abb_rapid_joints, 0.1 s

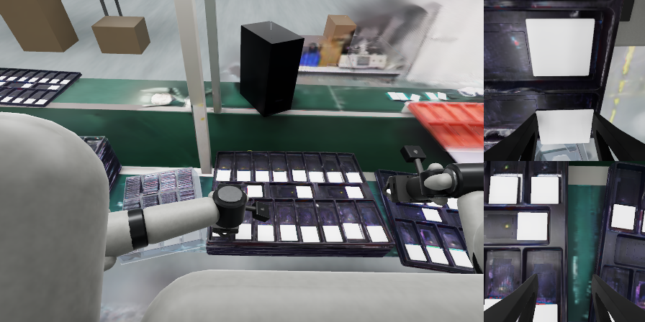R joints 16 34 25 -127 23 76 -17, 469 -382 115, 53 0 -85, 0 -100 0, 47. L joints -23 37 -67 -114 -51 66 -75, 389 95 41, 1 8 -100, -100 -1 -1, 47. Torso joints 720. Base. Camera 62 56 656, 69 -1 -73, 1 -100 2
T_ROB_R: MoveAbsJ [16.0,34.4,24.9,-126.8,22.6,76.3,-16.7], vmax, fine, tool0;
T_ROB_R: g_MoveTo 47.1;
T_ROB_L: MoveAbsJ [-23.2,37.1,-67.2,-114.2,-51.2,66.1,-74.5], vmax, fine, tool0;
T_ROB_L: g_MoveTo 46.6;
Set_torso [720.0];
Set_base [0.0,0.0,0.0];

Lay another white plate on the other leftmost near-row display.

T_ROB_R: g_MoveTo 48.0;
T_ROB_L: MoveAbsJ [-22.7,36.9,-67.0,-113.3,-51.2,65.8,-74.0], vmax, fine, tool0;
T_ROB_L: g_MoveTo 43.7;
